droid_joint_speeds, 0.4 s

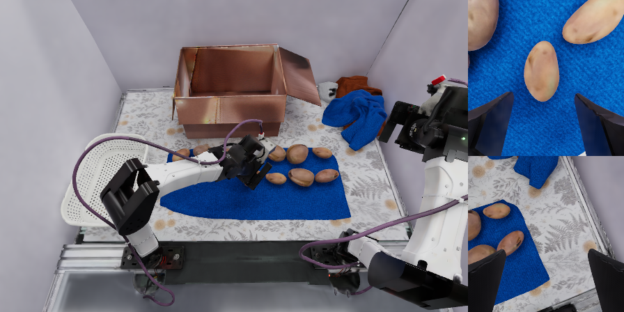R joints -23 64 83 -62 -1 0, 246 -410 308, 69 -28 -67, -39 -92 -1, 84. L joints -52 100 67 -23 -3 -4, 259 -17 78, 39 -41 -82, -73 -69 0, 66. Camera -126 23 852, 51 2 -86, 0 -100 -2

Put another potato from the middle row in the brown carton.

[0.00, 0.00, 0.00, 0.00, 0.00, 0.00, 0.09, -0.01, 0.21, -0.08, 0.28, -0.01, -0.01, 0.30]
